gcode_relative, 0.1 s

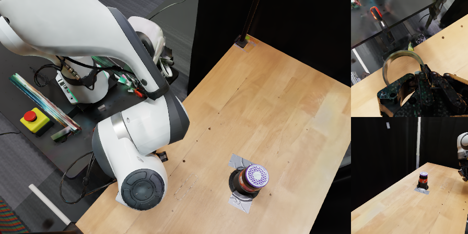R 385 -66 105, -35 21 -91, 48 88 2, 5. Camera 581 -147 785, -30 33 -90, 74 67 0

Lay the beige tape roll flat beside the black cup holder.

G91 G1 X14.4 Y3.6 Z-2.0 A0.0 B0.0 C0.8 S0.0
